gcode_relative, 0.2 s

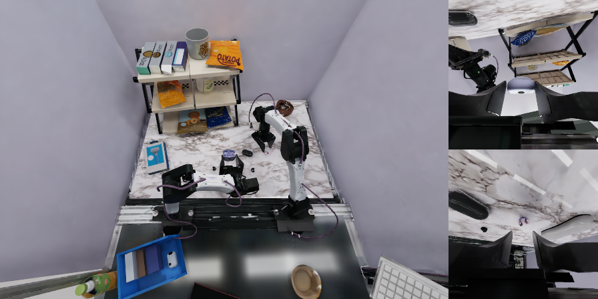R 366 -207 52, -13 -8 -99, 53 -85 0, 47. L 236 19 165, 91 17 -38, -12 98 15, 63. Camera -166 47 964, 49 0 -87, -1 -100 0

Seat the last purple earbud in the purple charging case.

T1 G91 G1 X-1.6 Y-1.1 Z-10.0 A-0.2 B-0.4 C-1.1 S47.1
T2 G91 G1 X0.0 Y0.0 Z0.0 A0.0 B0.0 C0.0 S22.1
